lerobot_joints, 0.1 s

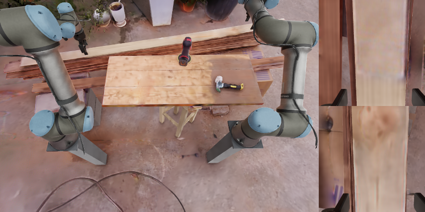R joints -95 -152 -38 -80 88 -106, 844 -713 735, 0 0 -100, 98 18 0, 87. L joints -79 -118 -101 -52 89 -90, 615 476 732, 0 0 -100, 98 19 0, 88. Camera -301 -19 1667, 45 -1 -89, -1 -100 0
{"right_j1.pos": -95.0, "right_j2.pos": -151.9, "right_j3.pos": -38.4, "right_j4.pos": -80.2, "right_j5.pos": 88.2, "right_j6.pos": -105.8, "right_grip.pos": 100, "left_j1.pos": -79.5, "left_j2.pos": -118.0, "left_j3.pos": -101.0, "left_j4.pos": -51.9, "left_j5.pos": 88.6, "left_j6.pos": -90.2, "left_grip.pos": 100}

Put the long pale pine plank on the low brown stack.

{"right_j1.pos": -95.0, "right_j2.pos": -152.2, "right_j3.pos": -38.5, "right_j4.pos": -80.0, "right_j5.pos": 88.2, "right_j6.pos": -105.8, "right_grip.pos": 100, "left_j1.pos": -79.4, "left_j2.pos": -118.4, "left_j3.pos": -100.9, "left_j4.pos": -51.6, "left_j5.pos": 88.5, "left_j6.pos": -90.2, "left_grip.pos": 100}
